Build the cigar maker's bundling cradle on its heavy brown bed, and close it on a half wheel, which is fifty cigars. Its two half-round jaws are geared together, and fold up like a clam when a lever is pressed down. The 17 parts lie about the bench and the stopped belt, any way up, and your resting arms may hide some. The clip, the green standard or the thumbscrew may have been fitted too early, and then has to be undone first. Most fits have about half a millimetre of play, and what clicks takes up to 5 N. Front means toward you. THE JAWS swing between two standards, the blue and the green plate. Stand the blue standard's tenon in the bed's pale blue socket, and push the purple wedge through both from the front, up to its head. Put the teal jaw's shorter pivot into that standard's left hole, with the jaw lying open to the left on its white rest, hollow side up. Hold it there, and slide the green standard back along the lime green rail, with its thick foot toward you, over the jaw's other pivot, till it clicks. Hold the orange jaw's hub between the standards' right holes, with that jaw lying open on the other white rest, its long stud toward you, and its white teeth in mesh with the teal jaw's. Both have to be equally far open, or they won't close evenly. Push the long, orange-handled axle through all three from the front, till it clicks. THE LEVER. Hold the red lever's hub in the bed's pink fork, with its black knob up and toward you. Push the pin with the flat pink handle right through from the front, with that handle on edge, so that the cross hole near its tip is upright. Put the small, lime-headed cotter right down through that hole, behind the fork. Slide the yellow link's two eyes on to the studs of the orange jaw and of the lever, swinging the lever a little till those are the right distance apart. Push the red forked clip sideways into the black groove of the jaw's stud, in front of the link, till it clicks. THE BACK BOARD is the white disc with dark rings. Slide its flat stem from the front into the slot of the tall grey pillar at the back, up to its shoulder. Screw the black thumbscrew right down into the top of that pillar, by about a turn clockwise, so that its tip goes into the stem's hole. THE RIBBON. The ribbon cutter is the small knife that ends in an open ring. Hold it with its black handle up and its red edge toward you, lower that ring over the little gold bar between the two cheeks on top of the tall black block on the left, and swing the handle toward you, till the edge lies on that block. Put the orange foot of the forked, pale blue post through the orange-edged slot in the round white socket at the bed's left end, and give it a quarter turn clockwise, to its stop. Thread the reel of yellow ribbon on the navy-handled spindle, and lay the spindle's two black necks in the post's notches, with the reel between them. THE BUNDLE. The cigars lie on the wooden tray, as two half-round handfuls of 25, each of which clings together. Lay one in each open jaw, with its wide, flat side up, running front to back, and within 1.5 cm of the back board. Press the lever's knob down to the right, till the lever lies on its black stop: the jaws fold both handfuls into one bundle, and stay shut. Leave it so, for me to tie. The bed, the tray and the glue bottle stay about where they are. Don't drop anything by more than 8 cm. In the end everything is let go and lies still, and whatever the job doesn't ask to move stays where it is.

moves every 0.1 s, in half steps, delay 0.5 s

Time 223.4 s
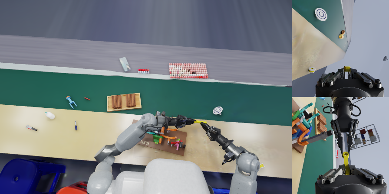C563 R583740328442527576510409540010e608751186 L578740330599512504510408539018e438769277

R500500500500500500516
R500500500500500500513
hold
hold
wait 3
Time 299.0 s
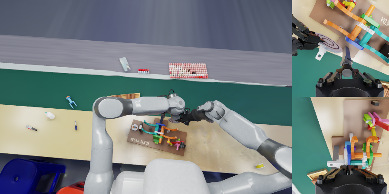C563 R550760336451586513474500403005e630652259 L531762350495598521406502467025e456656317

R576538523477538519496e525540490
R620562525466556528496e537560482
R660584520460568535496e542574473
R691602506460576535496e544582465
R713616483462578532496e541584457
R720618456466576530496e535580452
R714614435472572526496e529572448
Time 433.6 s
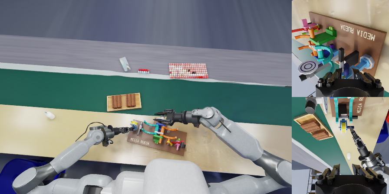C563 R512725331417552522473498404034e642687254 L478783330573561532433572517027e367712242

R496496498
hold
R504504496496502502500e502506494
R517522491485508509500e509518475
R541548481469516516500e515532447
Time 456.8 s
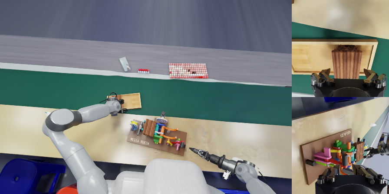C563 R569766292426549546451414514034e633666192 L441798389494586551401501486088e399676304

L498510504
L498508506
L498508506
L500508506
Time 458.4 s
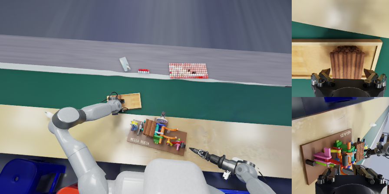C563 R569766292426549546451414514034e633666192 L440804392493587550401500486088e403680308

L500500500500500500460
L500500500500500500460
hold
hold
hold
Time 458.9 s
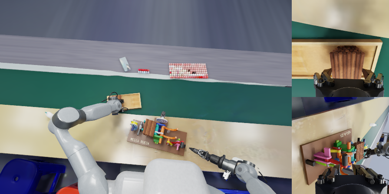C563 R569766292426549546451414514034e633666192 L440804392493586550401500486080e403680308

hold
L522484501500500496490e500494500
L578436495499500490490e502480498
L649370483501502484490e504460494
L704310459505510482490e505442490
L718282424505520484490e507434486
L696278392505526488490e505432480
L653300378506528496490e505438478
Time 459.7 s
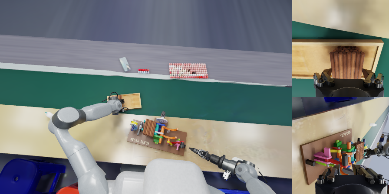C563 R569766292426549546451414514034e633666192 L443802392494587549401501486080e403678307

L605344387508526502490e503450480
L559406422506518502490e501470486
L524464464504508502490e500488494
L503492492
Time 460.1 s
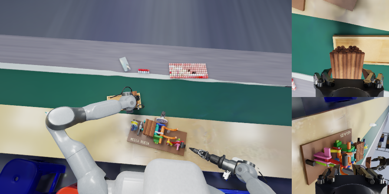C563 R569766292426549546451414514034e633666192 L479766381506586550401512492080e404668305

hold
hold
hold
L529506482500504500490e515508515
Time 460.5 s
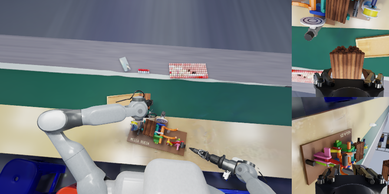C563 R569766292426549546451414514034e633666192 L497740363513584552401512506080e404660302

L600524438502512498490e559528552
L680542371501524490490e612560587
L717546308495530480490e642590595
L690532294486526475490e637600576
L623514344487518481490e597576544
L550502431493508490490e541534516
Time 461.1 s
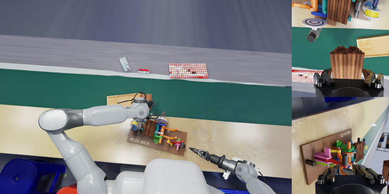C563 R569766292426549546451414514034e633666192 L502740360514584553401512507080e408662305

L511498483
hold
hold
hold
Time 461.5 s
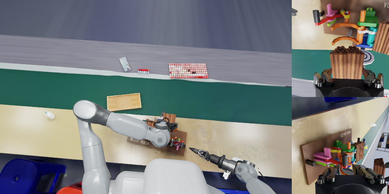C563 R569766292426549546451414514034e633666192 L538747327532583546406524522080e431676320

hold
L502530504e506514504
L502598508500498500490e512546507
L496656500e521574511
L489642487e516566507
L491572489e508532503
L498518498
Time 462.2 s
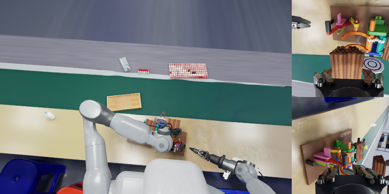C563 R569766292426549546451414514034e633666192 L542748322536582544407528524080e436681322

hold
hold
hold
L502500500500502502490
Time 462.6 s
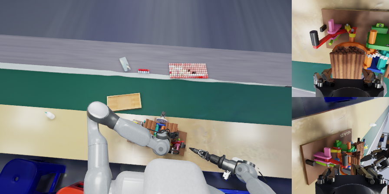C563 R569766292426549546451414514034e633666192 L542770322535582545407528523080e438690323

L500500498498502502490
L500508498
L500512500
L498518500
L500516498
L500516498
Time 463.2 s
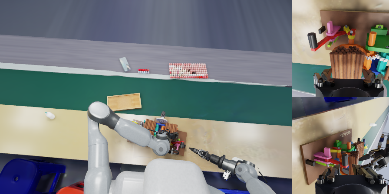C563 R569766292426549546451414514034e633666192 L542771321535583544407527524080e438691323

L500514498
L498514498
L500508498
L500510498
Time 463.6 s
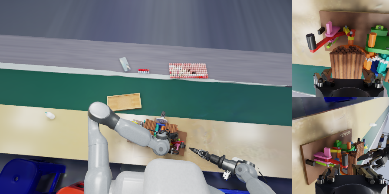C563 R569766292426549546451414514034e633666192 L542773322535583544407527523080e438692323

L500510498
L498514498
L500512498
L500512498
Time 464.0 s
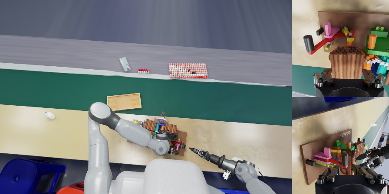C563 R569766292426549546451414514034e633666192 L542776322535583544407527523080e439693323

L500512498
L500512498
L500512496
L500512498
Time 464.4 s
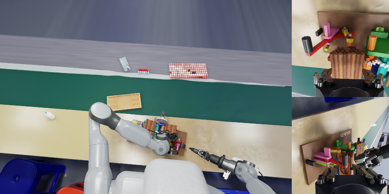C563 R569766292426549546451414514034e633666192 L542777322535583544407527523080e439694323

L498508498
L498504498e494510498
Le496510498
L500502496
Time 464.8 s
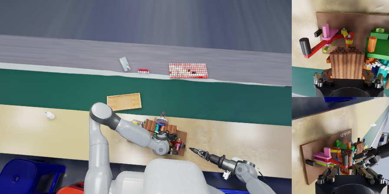C563 R569766292426549546451414514034e633666192 L542779322535583544407527523080e439695323

hold
hold
L500502498498502500514
L500502498498502500510
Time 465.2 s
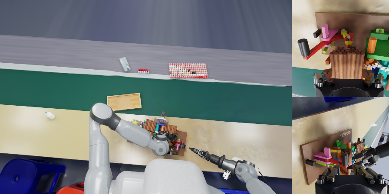C563 R569766292426549546451414514034e633666192 L542780322535583544407527523080e439696323

L500502498500500500508
hold
hold
hold
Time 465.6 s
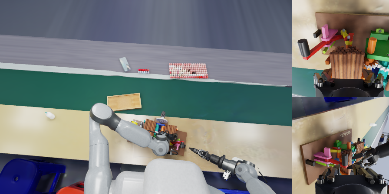C563 R569766292426549546451414514034e633666192 L542780322535583544407527524080e439697323

hold
hold
hold
hold
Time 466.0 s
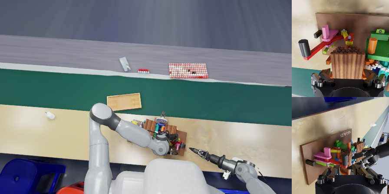C563 R569766292426549546451414514034e633666192 L542780321535583543407527524088e438697323

hold
L496488502496496500500e492496498
L486460505488490497500e472490496
L478426507482484493500e451482491
L476402505479482491500e443478487
L482402499481486491500e451480487
L490428499490492493500e465486490
L498466500496498494500e484492495
L500492498
hold
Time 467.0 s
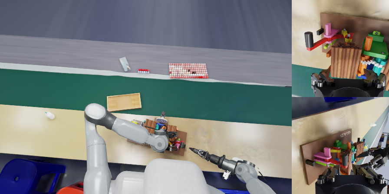C563 R569766292426549546451414514034e633666192 L539774321533586538406530515088e433695322

hold
hold
L498500500498498498500e496502498
L488502497488492495500e473518492
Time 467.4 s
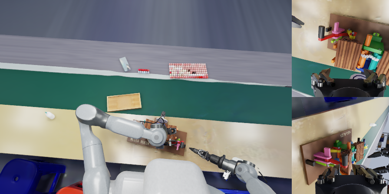C563 R569766292426549546451414514034e633666192 L536761321535588532407535506088e426692320

L473506492473482488500e445538477
L459508492461474480500e415556461
L447508493452468475500e394566440
L438504496448462471500e383568421
L426498503448456469500e380562401
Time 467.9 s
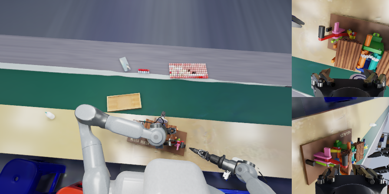C563 R569766292426549546451414514034e633666192 L535761320536588530407536504088e423694319

L416490509450452467500e381550383
L409486516454450469500e388532371
L405482520460450472500e404514368
L405478522466454476500e418496373
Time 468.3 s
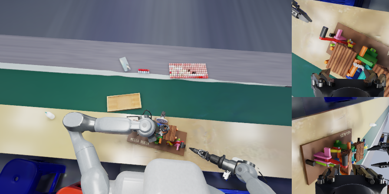C563 R569766292426549546451414514034e633666192 L527762318544589511415546475088e407704310

L409478522475458480500e435482384
L419480523481464485500e452474401
L439484516487474489500e467474428
L465490510494484494500e483484457
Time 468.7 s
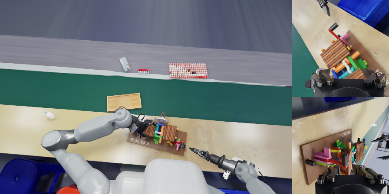C563 R569766292426549546451414514034e633666192 L510760319562578499441546433088e384712287

L484498505496492498500e493494482
hold
hold
hold
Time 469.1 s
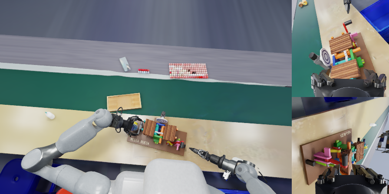C563 R569766292426549546451414514034e633666192 L493755322572569505468539413088e372709266

hold
R490504507 L498500500500500500460
R483510511 L498500500500500500460
R475512514 L500500500500500500460
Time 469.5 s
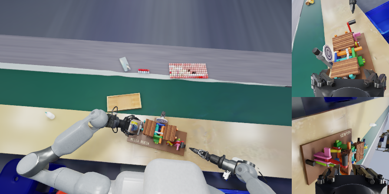C563 R569766292426549546451414514034e633666192 L490754323573568506473537411088e370707262

R475512512 L500500500500500500460
R480506507e512500525 L500500500500500500460
R482506507e510498525 L500500500500500500465
R482508505 L500500500500500500481
R480508507 L500500500500500500495
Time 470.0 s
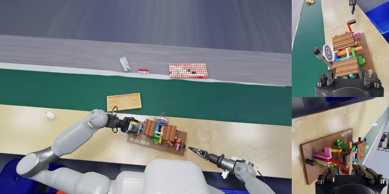C563 R568768293427550546451414514034e634667193 L490754323573568507473537411053e370707261

R482506507
R484506507
R484506507
R484506505
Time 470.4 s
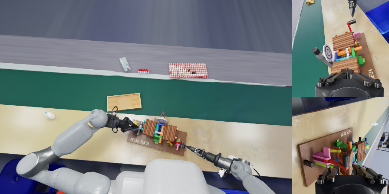C563 R565769295426549546451414514034e636668197 L490754323573568507473537411002e370707261

R488504503
R490504503
R490504503
R488504503
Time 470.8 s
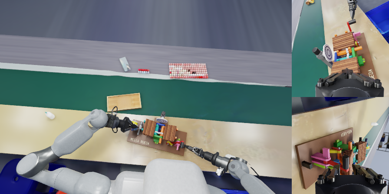C563 R563771297426550546451414514034e637670199 L490754323573568507473537411000e370707261

R488504503
R488506505
R488506505
R488506503
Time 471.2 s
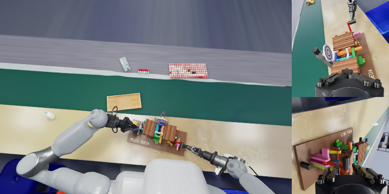C563 R561772297426549546451414514034e638671200 L490754323573568507473537411000e370707261

R492502500
R490502501
R490504503
R488506505
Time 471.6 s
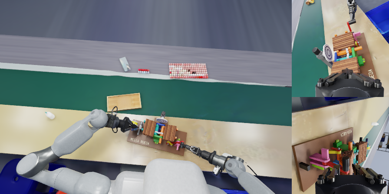C563 R560773298426549546451414514034e639672202 L490754323573568507473537411000e370707261

R492504502
R494502500
hold
hold
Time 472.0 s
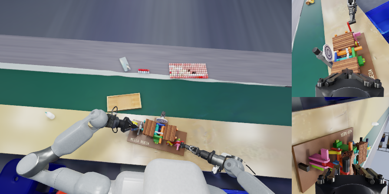C563 R559773299426549546451414514034e639673202 L490754323573568507473537411000e370707261

hold
R498500500498500502466
R498500500498500502466
R500500500500500500477
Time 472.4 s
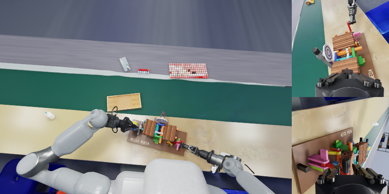C563 R558774299426549546451414514034e640674203 L490754323573568507473537411000e370707261

R500500500500500500482
R500500500500500500482
R500500500500500500482
hold
hold
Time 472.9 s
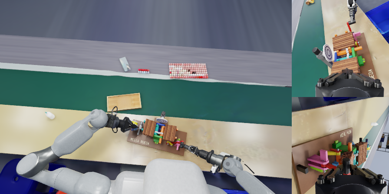C563 R557774299426549546452414514019e640674204 L490754323573568507473537411000e370707261

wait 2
R506502498
R512502497
R518504495
R522506495
R528510494
R532514492
R534516492
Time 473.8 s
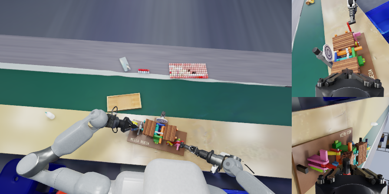C563 R557774299426549546452413514019e640674204 L490754323573568507473537411000e370707261

R534520492
R532522492
R532524492
R528526494
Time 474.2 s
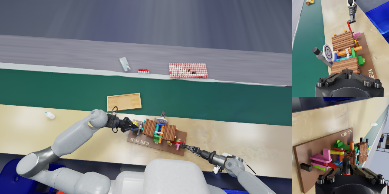C563 R561775298425548546453413514019e640674204 L490754323573568507473537411000e370707261

R528528494
R524530495
R522532495
R518532493
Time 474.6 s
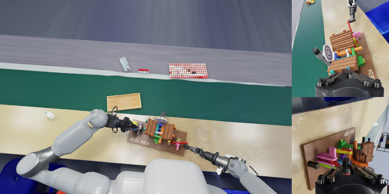C563 R566777297425548546453413514019e640674204 L490754323573568507473537411000e370707261

R514532493
R510532495
R508530496
R504530496
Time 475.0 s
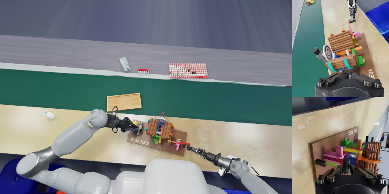C563 R570781296426548546452413514019e641675205 L490754323573568507473537411000e370707261

R504530496
R500530496
R498530496
R496528498
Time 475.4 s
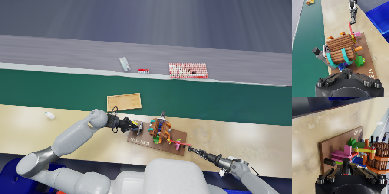C563 R574787296426549546452414515019e642677208 L490754323573568507473537411000e370707261

R494524498
R494518498
R494514498
R494512498
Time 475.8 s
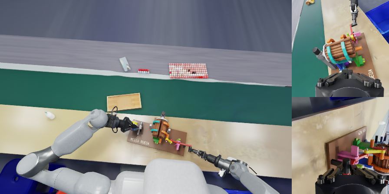C563 R575793295426549546452414515019e643680211 L490754323573568507473537411000e370707261

R494512498
R494508498
R494508498
R494508498
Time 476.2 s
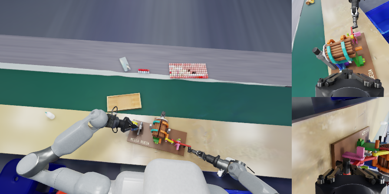C563 R575797295426549546452414515019e644683214 L490754323573568507473537411000e370707261

R492510498
R494506498
R494506498
R494504498
